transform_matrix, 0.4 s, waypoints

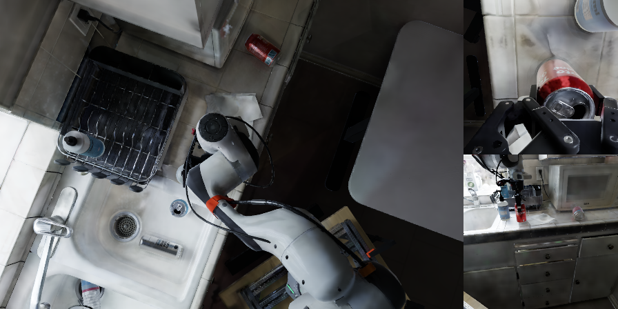R 545 30 86, -1 1 -100, 80 59 0, 65. Camera 411 76 1219, 9 -6 -99, -54 -84 1
matrix: -0.594 0.804 -0.015 0.545 0.804 0.594 0.013 0.030 0.020 -0.004 -1.000 0.086; gripper: 0.065

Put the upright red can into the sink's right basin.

matrix: -0.600 0.800 -0.002 0.542 0.800 0.600 -0.003 0.026 -0.001 -0.004 -1.000 0.143
